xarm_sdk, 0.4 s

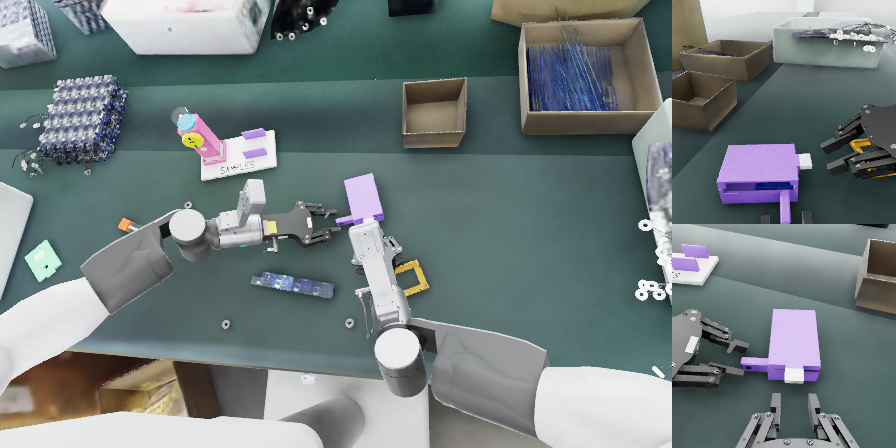R 367 -131 45, 82 22 -53, 26 -97 0, 26. L 409 -45 25, 24 -88 -40, -97 -26 0, 31. Camera 152 -204 737, 33 19 -92, 6 -98 -18
right.set_servo_cartesian([366.8, -130.8, 45.1, -179.5, -57.8, 14.6])
right.set_gripper_position(309)
left.set_servo_cartesian([409.3, -44.9, 24.7, -179.9, -66.1, -75.0])
left.set_gripper_position(378)

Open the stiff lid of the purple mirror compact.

right.set_servo_cartesian([366.8, -130.7, 45.0, -179.5, -57.8, 14.6])
right.set_gripper_position(313)
left.set_servo_cartesian([411.9, -54.2, 21.8, -180.0, -66.2, -75.0])
left.set_gripper_position(357)
